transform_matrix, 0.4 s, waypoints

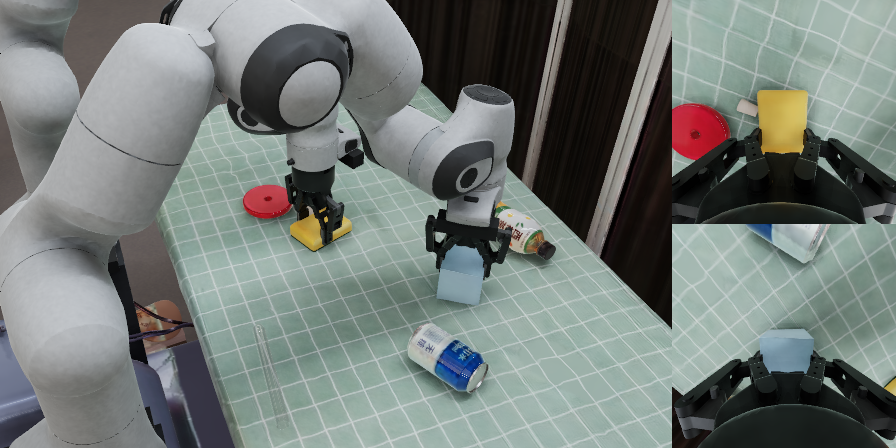R 600 -84 50, 0 0 -100, -82 58 0, 60. L 412 133 20, 0 0 -100, 36 -93 0, 55. Camera 77 -880 901, 27 73 -63, 94 -35 0
right matrix: -0.578 -0.816 0.003 0.600 -0.816 0.578 -0.001 -0.084 0.000 -0.003 -1.000 0.050; gripper: 0.060
left matrix: 0.933 0.360 0.001 0.412 0.360 -0.933 -0.003 0.133 0.000 0.004 -1.000 0.020; gripper: 0.055

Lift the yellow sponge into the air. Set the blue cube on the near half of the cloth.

right matrix: -0.578 -0.816 0.003 0.599 -0.816 0.578 -0.001 -0.084 0.000 -0.003 -1.000 0.077; gripper: 0.042
left matrix: 0.933 0.361 0.002 0.411 0.361 -0.933 -0.004 0.133 0.000 0.004 -1.000 0.057; gripper: 0.040
